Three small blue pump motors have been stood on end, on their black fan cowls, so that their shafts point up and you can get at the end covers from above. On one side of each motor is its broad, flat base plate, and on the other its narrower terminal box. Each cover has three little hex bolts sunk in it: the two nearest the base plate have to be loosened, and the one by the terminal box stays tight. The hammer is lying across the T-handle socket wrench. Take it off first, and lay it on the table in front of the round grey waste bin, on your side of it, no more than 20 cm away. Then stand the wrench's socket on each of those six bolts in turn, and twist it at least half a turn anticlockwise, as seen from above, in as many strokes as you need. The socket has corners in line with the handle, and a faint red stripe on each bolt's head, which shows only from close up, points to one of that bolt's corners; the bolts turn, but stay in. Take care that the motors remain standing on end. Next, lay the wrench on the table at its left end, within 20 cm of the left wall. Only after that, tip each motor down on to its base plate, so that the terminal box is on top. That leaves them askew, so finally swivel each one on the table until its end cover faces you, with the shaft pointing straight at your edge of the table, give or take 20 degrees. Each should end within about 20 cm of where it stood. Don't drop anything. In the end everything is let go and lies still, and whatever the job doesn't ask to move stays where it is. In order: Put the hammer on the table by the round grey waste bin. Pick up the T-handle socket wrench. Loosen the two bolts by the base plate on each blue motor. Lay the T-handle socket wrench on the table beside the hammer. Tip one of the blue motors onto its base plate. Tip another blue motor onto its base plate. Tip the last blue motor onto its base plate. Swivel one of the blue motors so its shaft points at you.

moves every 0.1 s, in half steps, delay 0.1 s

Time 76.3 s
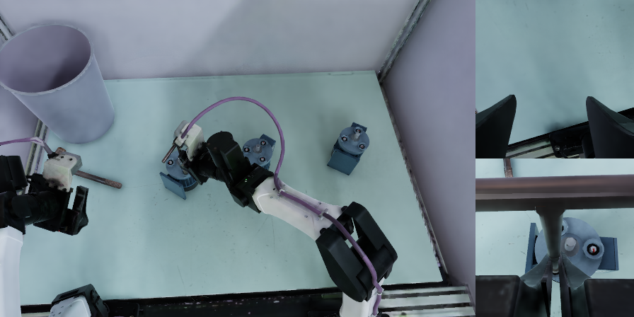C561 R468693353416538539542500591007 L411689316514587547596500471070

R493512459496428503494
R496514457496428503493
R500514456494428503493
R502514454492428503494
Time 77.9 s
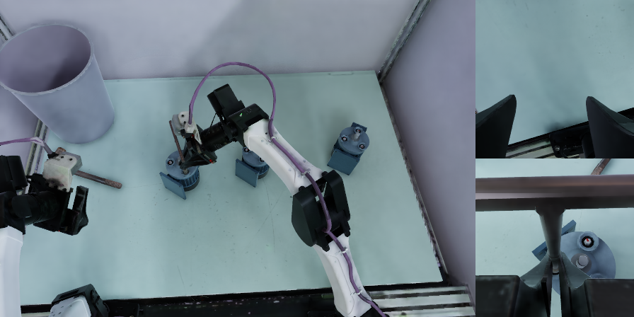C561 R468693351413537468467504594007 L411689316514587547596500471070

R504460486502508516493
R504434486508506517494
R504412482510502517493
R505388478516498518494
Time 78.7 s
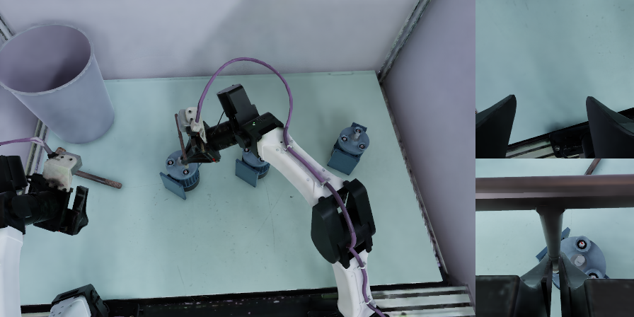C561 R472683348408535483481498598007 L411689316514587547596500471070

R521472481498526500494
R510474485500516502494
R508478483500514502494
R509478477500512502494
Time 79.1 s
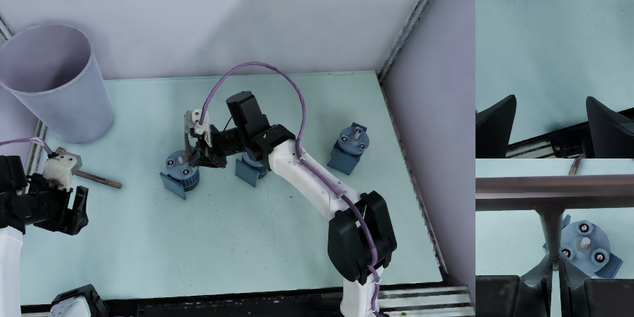C561 R475682348408539495495500600007 L411689316514587547596500471070

R514478474498514502494
R514472472500514502494
R509468475501510504494
R505470478503504506494
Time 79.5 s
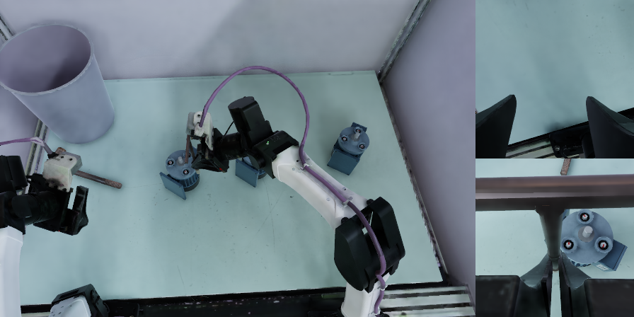C561 R477683346409542503504503600007 L411689316514587547596500471070

R500474482503500508494
R498480482503496508494
R499482480503496508493
R499478480503494508494
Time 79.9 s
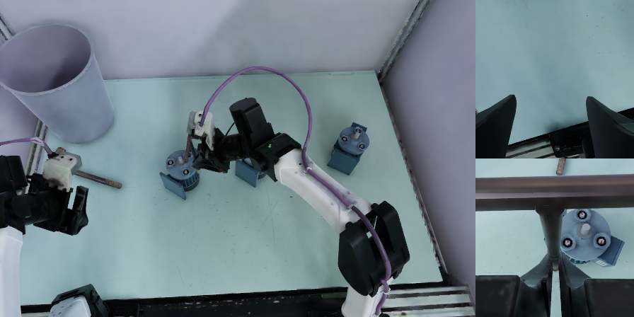C561 R478682347409542505507503600007 L411689316514587547596500471070

R499478480503494508493
R496476485503494506493
R495484489501494506493
R495496491500494502494
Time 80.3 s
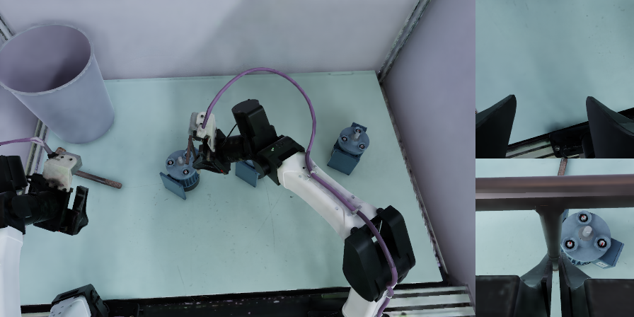C561 R478679345408539506506500600007 L411689316514587547596500471070

R497506494
R499508496
R500508498
R502508500
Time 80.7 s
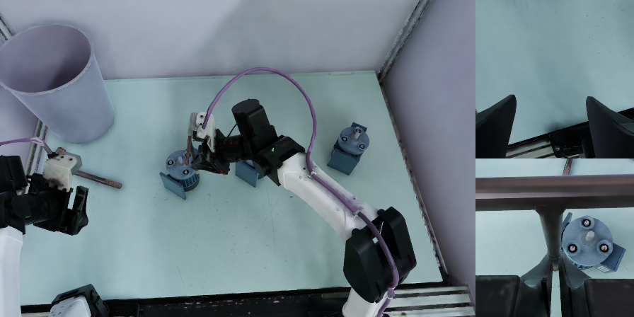C561 R477678344408538504504501600007 L411689316514587547596500471070

R502508500
R502510500
R502508502
R502508502
R502508502
R500506502
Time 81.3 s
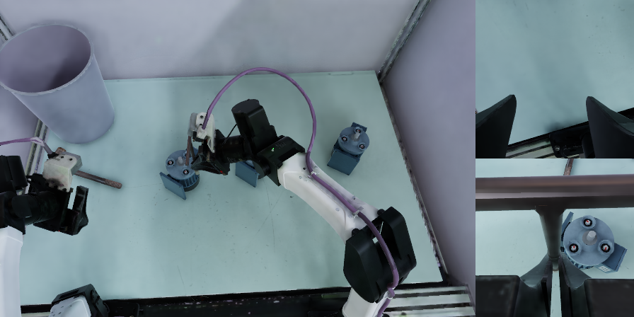C561 R477679344408539503504501600007 L411689316514587547596500471070

R499506504
R499504504
R499504504
R499504504
R499504504
R499502504
hold
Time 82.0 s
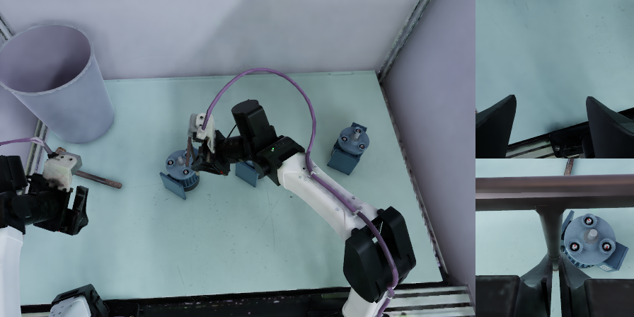C561 R477679344408539503504502600007 L411689317514587547596500471070

hold
R500496502
R500496502
R496490514502514502494
R493484525502526502493
R489478539502538502493
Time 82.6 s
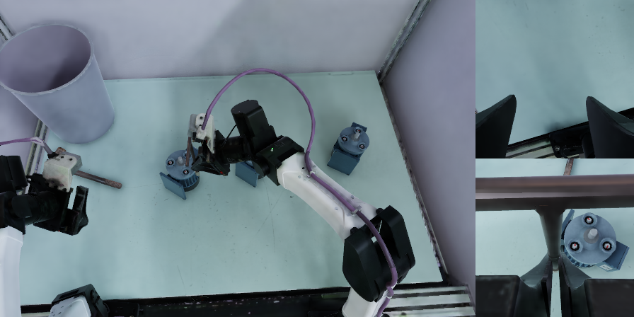C561 R477680345408540505507502600007 L411689317514587547596500471070

R486472543504544503494
R484474542504552503494
R482476542503556504494
R483478540505562505494
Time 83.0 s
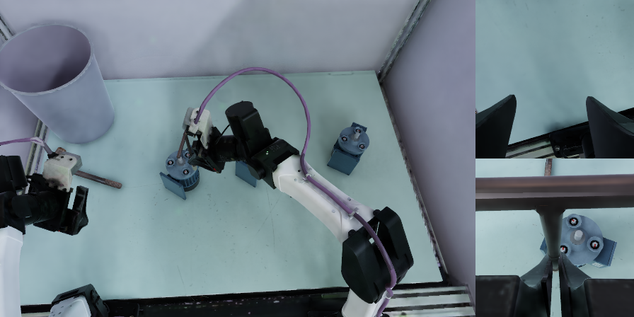C561 R474679349412542522525502597007 L411689317514587547596500471070

R485482540505564505494
R487482541505566507494
R486476545507566509494
R484466546512564518494
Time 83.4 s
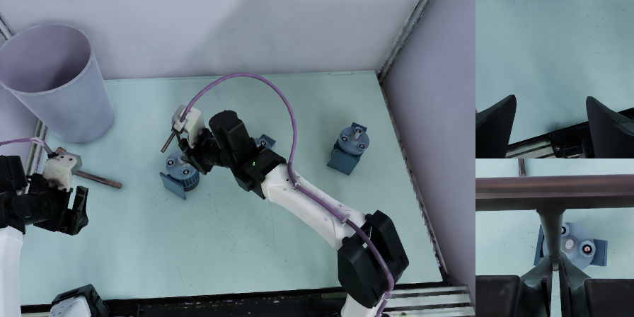C561 R470679352420543542547501588007 L411689317514587547596500471070

R478456547517560522494
R485478534517552524494
R495506520515544522494
R511534508508534515494
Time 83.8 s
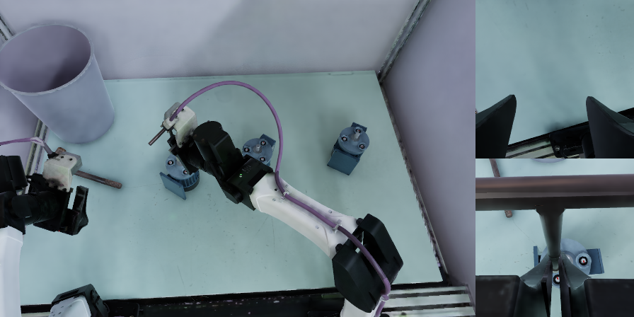C561 R466677354428535560564499577007 L411689317514587547596500471070

R518542502505526511493
R518524504505522509494
R511498509507516511494
R507496509507514509494
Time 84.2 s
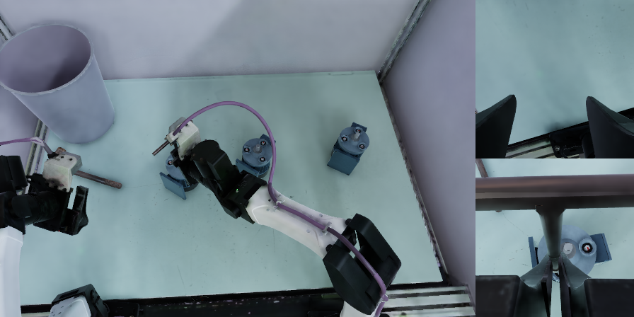C561 R468686352433537564569499572007 L411689317514587547596500471070

R505498509505512509494
R507508507503510504494
R507512505501510504494
R508516503500508502494
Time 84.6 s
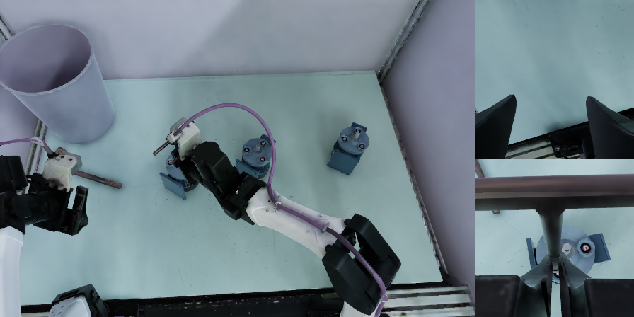C561 R468686353433536565570499572007 L411689317514587547596500471070

R508520503500508502494
R508524503498508500494
R508528503498508500494
R508524503498508500493
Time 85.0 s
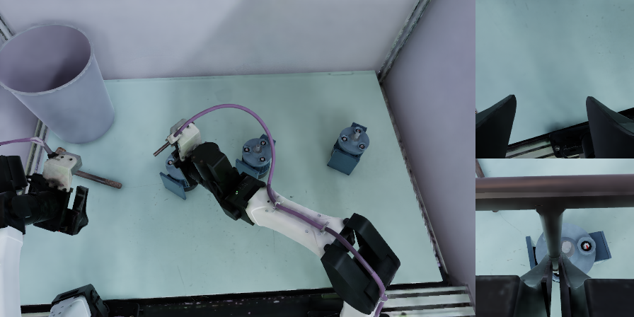C561 R468688353434538565570499572007 L411689317514587547596500471070

R508518503500508502494
R508514503500508502494
R508512503500508502494
R508510503502508502494
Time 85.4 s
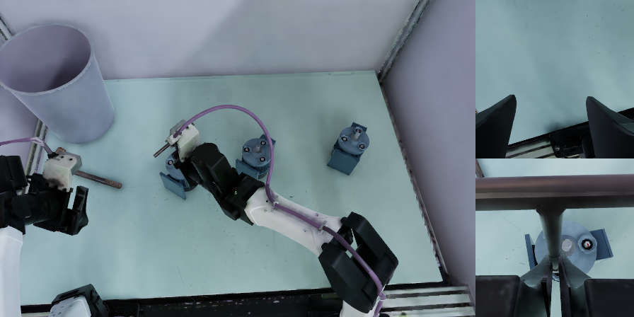C561 R468689353434538564570499572007 L411689317514587547596500471070

R508510503502508502493
R506508503502508502493
R501498504501506504493
R497490506503504504494
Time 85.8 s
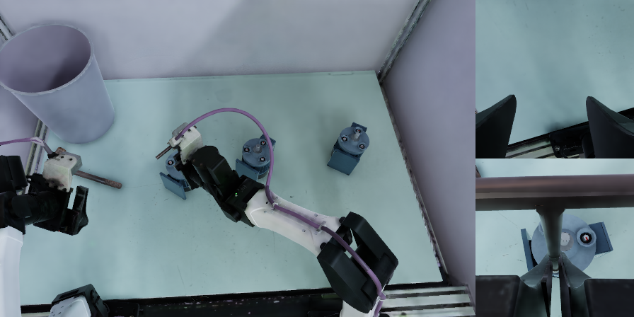C561 R469691353436539566572499570007 L411689317514587547596500471070

R497490504
R500496502
hold
hold
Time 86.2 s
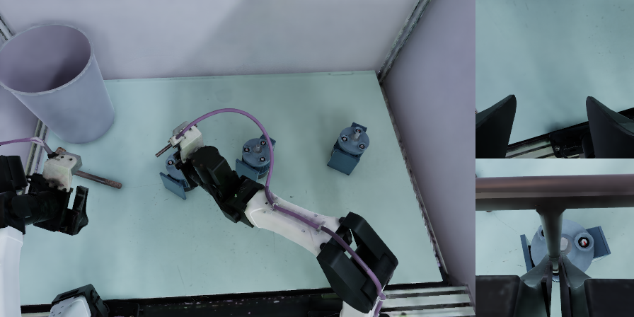C561 R469690353436537568573500569007 L411689317514587547596500471070

hold
hold
R504502501
R506500503
R506500503
R506500503
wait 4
R502502500
R500508500
R500512500498500498494
R500512502
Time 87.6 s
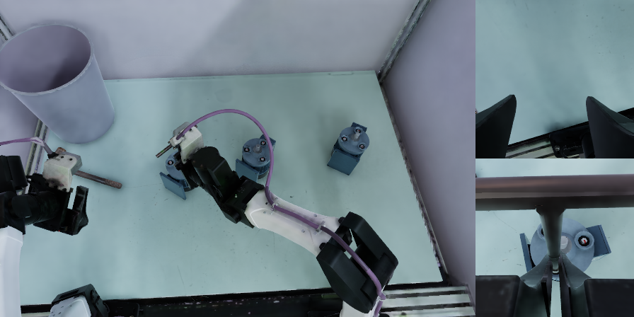C561 R469691353436538567573500569007 L411689317514587547596500471070

R498514502
R497518504498500498494
R498522502
R497522504496500497493
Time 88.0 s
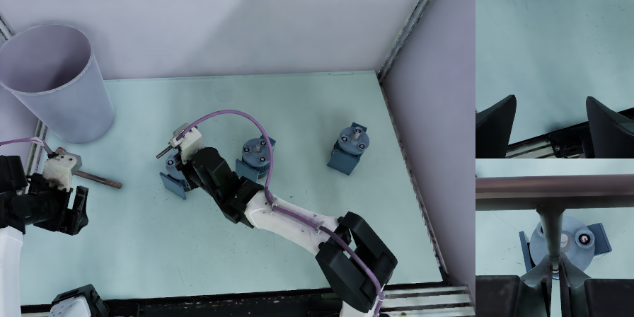C561 R469692353437538567573500569007 L411689317514587547596500471070

R498524502
R500526502497500496493
R500530502495500493493
R500532500495500493494
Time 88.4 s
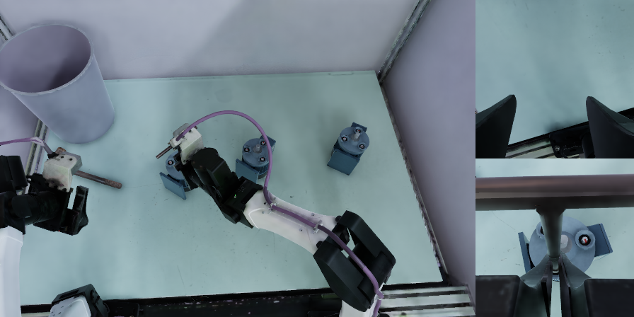C561 R469692353437538567573500569007 L411689317514587547596500471070

R500536500493500493493
R500534500493500493493
R500538500493500493493
R500500500500500500493
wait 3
R507526495495500493493
R514550488488500486493
R504546482490490487493
R495544477492478487493
R487536474491466489494
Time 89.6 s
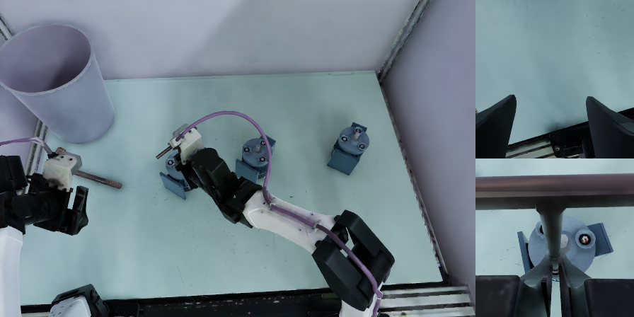C561 R469693354436538567572499569007 L411689317514587547596500471070

R480530471491456491493
R480530471489446492493
R478530467487440494494
R478524465488436496493
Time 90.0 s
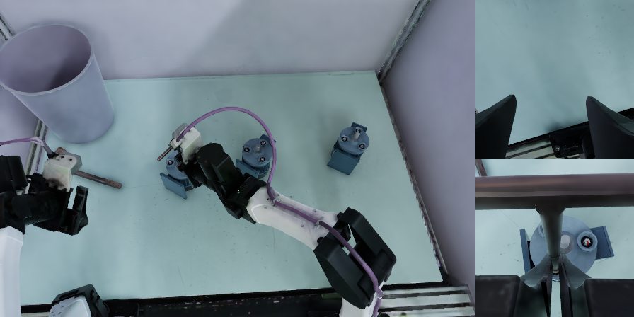C561 R469693353427538557560497580007 L410689317514587547596500471070

R478518465488434496494
R478514465490434499493
R480508465492434499494
R482504465494434501494
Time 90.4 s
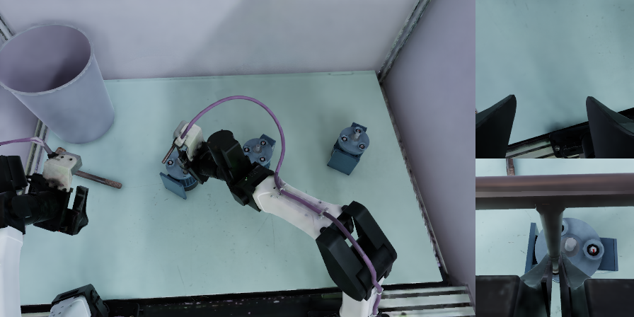C561 R468693352415539537539499592007 L411689317514587547596500471070

R484498468496434501494
R488500468496436501494
R492500467494436501493
R498502466494438501493
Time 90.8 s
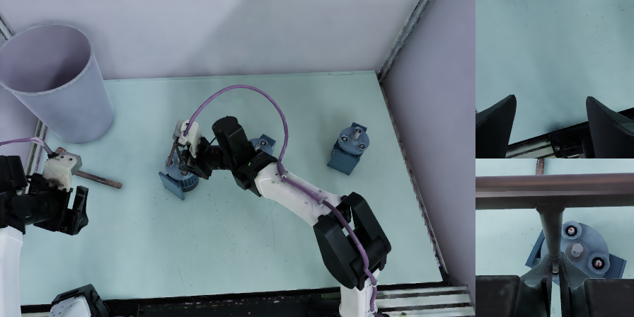C561 R467693351409538514515500599007 L411689317514587547596500471070

R500502466492438501493
R505502462490438503494
R509502459488438502493
R511500461488444502494
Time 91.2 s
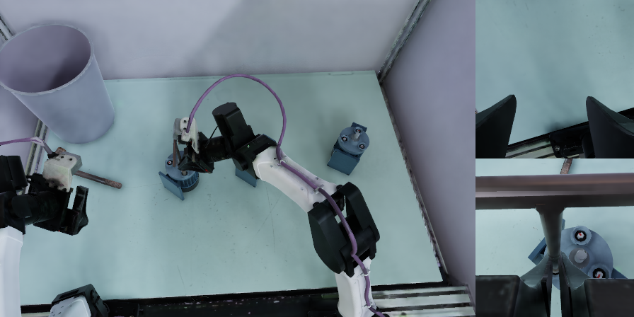C561 R467693350408538491491501600007 L410689317514587547596500471070

R511498463488448502493
R510494467487456504494
R510492471487460504493
R507488477489468507494
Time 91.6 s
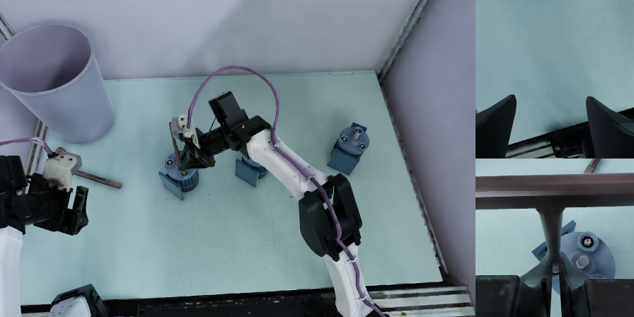C561 R467693350411538473472502596007 L410689317514587547596500471070

R504486482491474507494
R504484488495482507493
R501482496497488510494
R502480498497502510493
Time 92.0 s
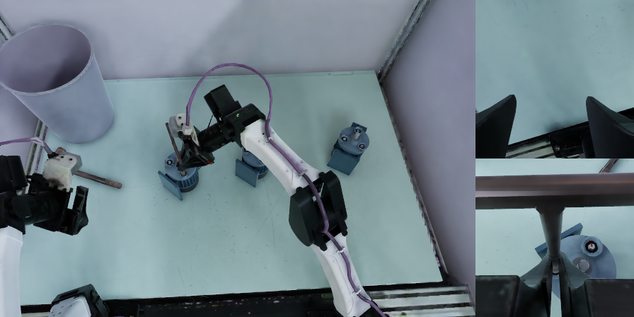C561 R467693349414537466464503593007 L410689317514587547596500471070

R502476498499516510494
R504452497502514512494
R504426497509512509494
R505404493509506509494
